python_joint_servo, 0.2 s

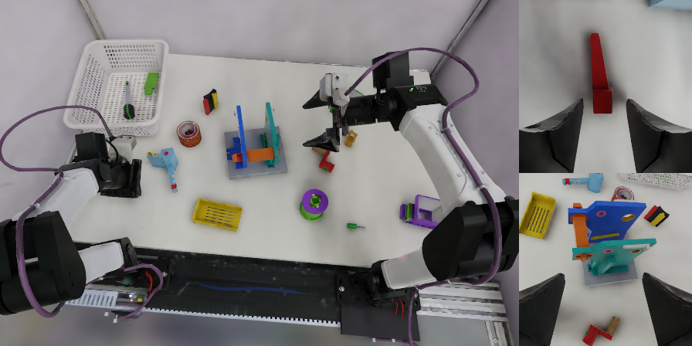R joints 12 87 80 -49 -64 -70, 310 -98 253, 5 93 -37, 97 5 25, 85. L joints 17 68 29 -27 7 16, 215 359 21, 44 0 -90, 0 -100 0, 46. Camera -122 -14 829, 46 2 -89, 7 -100 1
right.servo_j([0.213, 1.525, 1.390, -0.854, -1.113, -1.218])
right.gripper.move(0.085)
left.servo_j([0.299, 1.190, 0.505, -0.468, 0.116, 0.284])
left.gripper.move(0.046)

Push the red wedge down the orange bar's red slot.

left.servo_j([0.300, 1.199, 0.502, -0.455, 0.105, 0.280])
left.gripper.move(0.045)
